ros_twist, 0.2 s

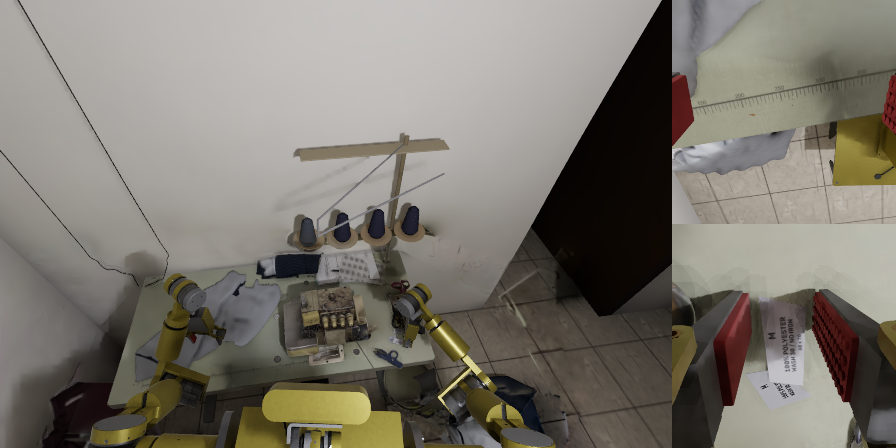R 496 -296 24, 0 0 -100, -98 20 0, 32. L 402 435 165, -2 1 -100, -3 -100 -1, 83. Camera -104 -35 1294, 70 2 -72, 3 -100 0

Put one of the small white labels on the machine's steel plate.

right_twist: {linear: {x: 0.001, y: 0.001, z: -0.004}, angular: {x: 0.00, y: 0.00, z: 0.00}}
right_gripper: {position: 0.033}
left_twist: {linear: {x: 0.000, y: 0.000, z: 0.000}, angular: {x: 0.00, y: 0.00, z: 0.00}}
left_gripper: {position: 0.083}
